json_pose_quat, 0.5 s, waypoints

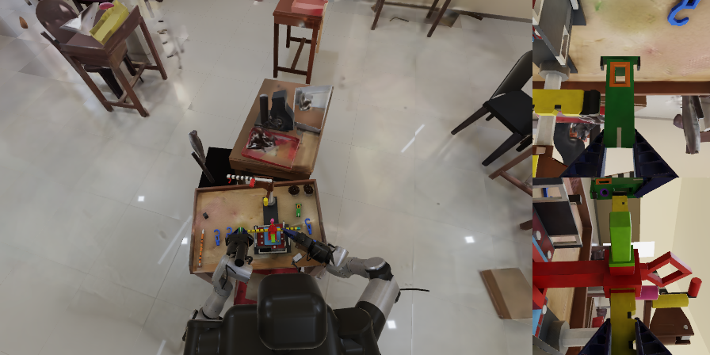R 431 -58 147, 50 87 0, 1 -1 100, 20. L 433 148 177, 71 -1 -71, -1 100 -2, 22. Camera 51 19 1338, 50 -1 -87, -4 -100 -2
{"right": {"position": [0.431, -0.058, 0.147], "rotation": [0.176, 0.187, 0.682, 0.685], "gripper": 0.020}, "left": {"position": [0.433, 0.148, 0.177], "rotation": [0.384, -0.010, 0.923, -0.008], "gripper": 0.022}}

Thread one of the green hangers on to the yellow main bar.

{"right": {"position": [0.430, -0.058, 0.147], "rotation": [0.177, 0.188, 0.681, 0.685], "gripper": 0.000}, "left": {"position": [0.433, 0.145, 0.175], "rotation": [0.385, -0.010, 0.923, -0.003], "gripper": 0.000}}
